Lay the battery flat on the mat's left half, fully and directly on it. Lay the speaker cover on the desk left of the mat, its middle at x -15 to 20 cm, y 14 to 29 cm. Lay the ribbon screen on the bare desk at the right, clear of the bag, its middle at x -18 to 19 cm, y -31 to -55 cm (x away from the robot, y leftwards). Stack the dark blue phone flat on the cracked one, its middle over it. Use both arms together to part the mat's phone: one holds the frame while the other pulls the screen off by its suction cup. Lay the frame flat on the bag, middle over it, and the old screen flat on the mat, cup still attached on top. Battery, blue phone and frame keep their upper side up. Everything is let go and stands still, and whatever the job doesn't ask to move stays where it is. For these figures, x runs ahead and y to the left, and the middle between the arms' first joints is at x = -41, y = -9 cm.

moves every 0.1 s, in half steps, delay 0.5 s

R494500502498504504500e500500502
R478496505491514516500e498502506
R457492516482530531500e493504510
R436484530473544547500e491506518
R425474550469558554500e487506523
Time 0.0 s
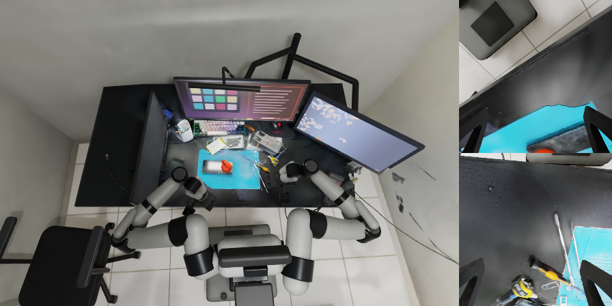C568 R556785323500600498400500495089e619727268 L467785305499600499417499555089e409723259

R421464578466570560500e484504529
R426458602464578562500e480502533
R445462627462586560500e478500539
R468472644463590554500e476496541
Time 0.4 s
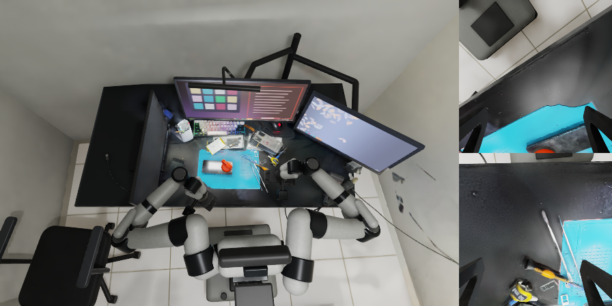C568 R550785326482598489402484515089e618727270 L467785305499600499417499555089e409723259

R493492650461592542500e473494543
R518514645462592532500e471490542
R534532632463590522500e471488542
R552550611465582512500e470486538
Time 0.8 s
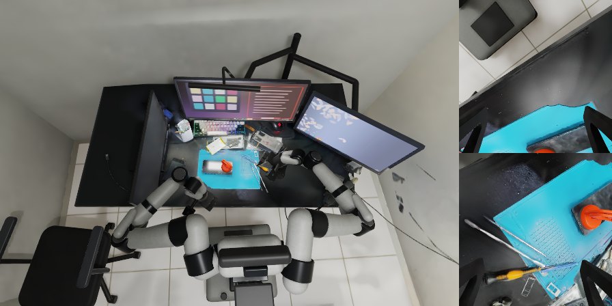C568 R537779345437577489439461569089e614727275 L467785305499600499417499555089e409723259

R561556588468574502500e472484536
R562554564472562496500e474484531
R556544543476550495500e479484525
R543532527482536493500e483488519
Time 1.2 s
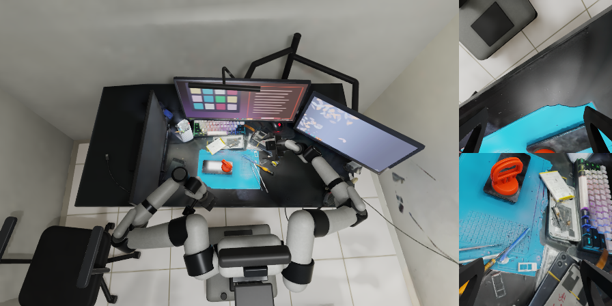C568 R541783374423561518505478597089e609726283 L467785305499600499417499555089e409723259

R525520513490522495500e489492511
R508506506498508500500e496496506
hold
hold
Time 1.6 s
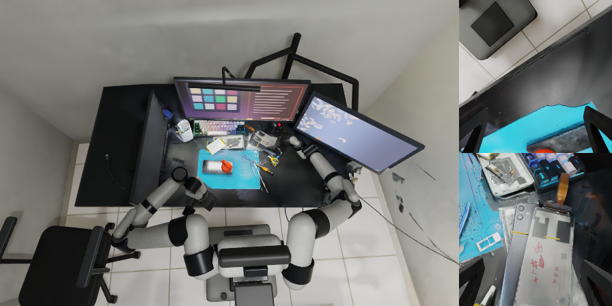C568 R554795387437568537548498587089e604723289 L467785305499600499417499555089e409723259

hold
hold
hold
hold
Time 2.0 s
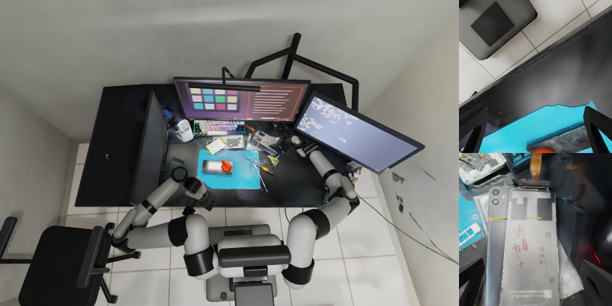C568 R558797388442571539556500583089e603722291 L467785305499600499417499555089e409723259

hold
hold
R496512502
R492522502502500502500
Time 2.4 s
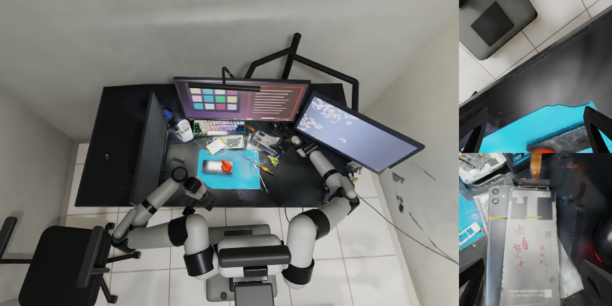C568 R558797388442571539556501583089e603722291 L467785305499600499417499555089e409723259

R490524501
R494524500502498502500
R498516502
R498508502
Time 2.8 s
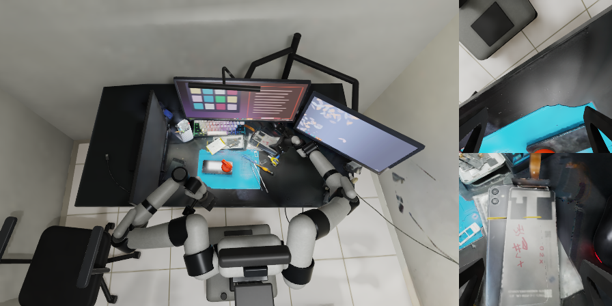C568 R558798389442571539557500582089e602723291 L467785305499600499417499555089e409723259

R498504502
R500504504
R502508504
R500508502
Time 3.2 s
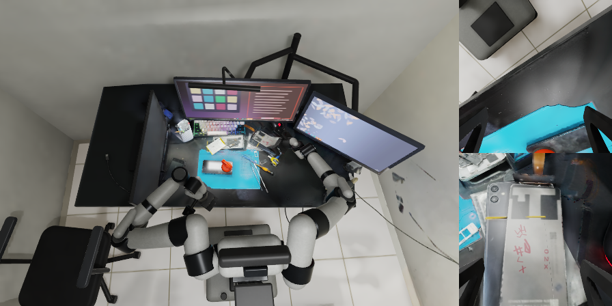C568 R556802388441570540556501583089e601725292 L467785305499600499417499555089e409723259

R500508500
hold
hold
R502496504
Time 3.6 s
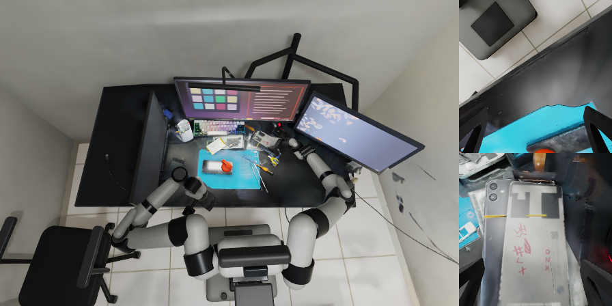C568 R556804388441570540556500583089e600726292 L467785305499600499417499555089e409723259

R500496504
hold
hold
hold
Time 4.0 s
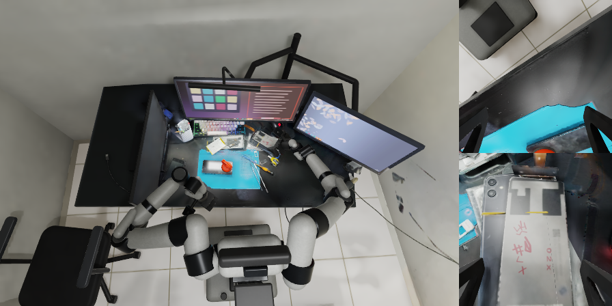C568 R556805388441570540556501583089e600727292 L467785305499600499417499555089e409723259

hold
R500504498
R502510498502498502500
R502516498
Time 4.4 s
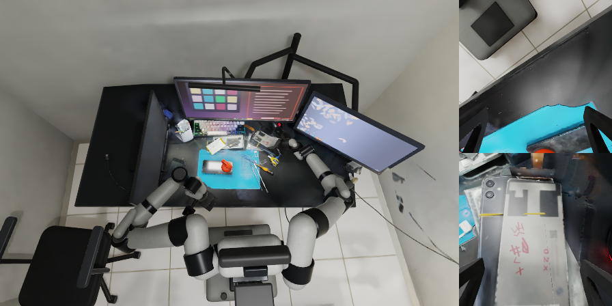C568 R556805389441570540556500583089e600727292 L467785305499600499417499555089e409723259

R500518494
R496510494
R496502498
R498502498498498500475
R498502498498498500475
R500500498498500500487
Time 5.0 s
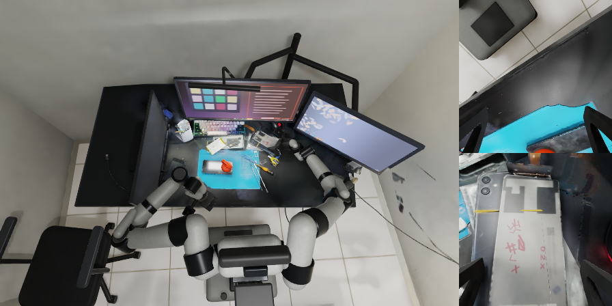C568 R557807389441569541556499583089e599729292 L467785305499600499417499555089e409723259

R502500496
hold
hold
R498490498500498500506
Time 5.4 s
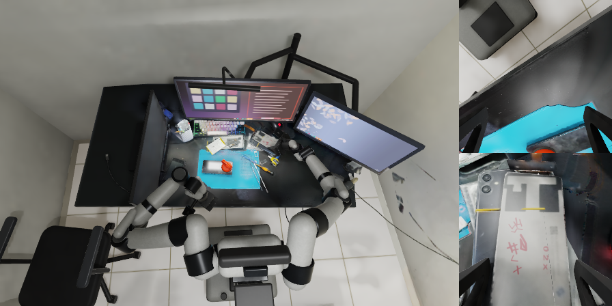C568 R556807389440569541556499583069e599729292 L467785305499600499417499555089e409723259

R498480498
R498454500
R498436500
R502452502
R504482502
R502504496
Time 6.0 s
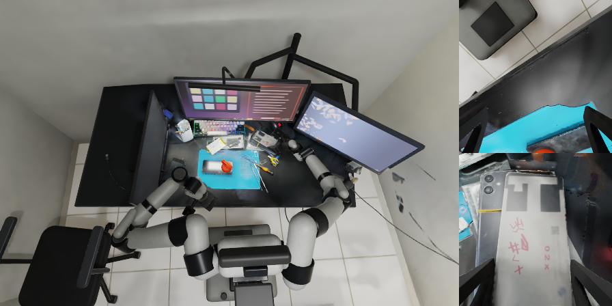C568 R556806389440569541555499583069e600728292 L467785305499600499417499555089e409723259

R500508494
R500506496
R500504496
R500504496
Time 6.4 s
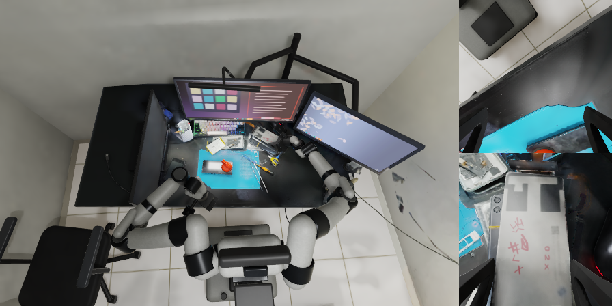C568 R556797390439568541555498584069e602723291 L467785305499600499417499555089e409723259

hold
hold
hold
hold
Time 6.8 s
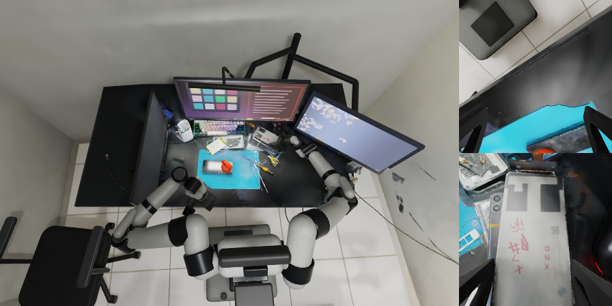C568 R556798389440569540555499584069e602723291 L467785305499600499417499555089e409723259

R502498498500502500500e502496498
R507498490502506500500e511486491
R521496479506512500500e521474481
R536490468510520501500e530458470
R554484459510528501500e536446460
R573486446508538500500e537440452
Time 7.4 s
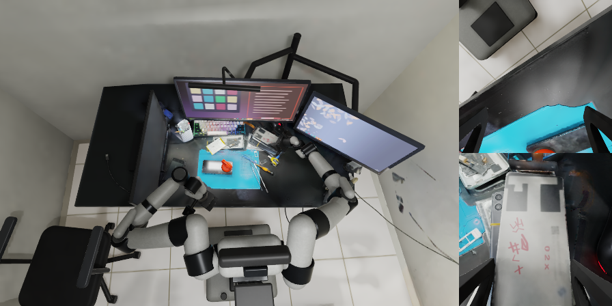C568 R555798388439569540555500584069e603722290 L467785305499600499417499555089e409723259

R594488433504548500500e535436446
R611494420500556500500e532434440
R621492417498560498500e526436439
R621490415498562498500e519442441
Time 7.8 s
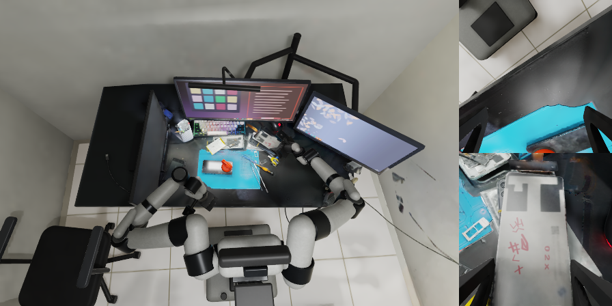C568 R560799380444567548565499576069e607716285 L467785305499600499417499555089e409723259

R609488420498558496500e513450447
R588488433496546496500e508462458
R554486463500528496500e504476474
R524484493504512498500e501488488
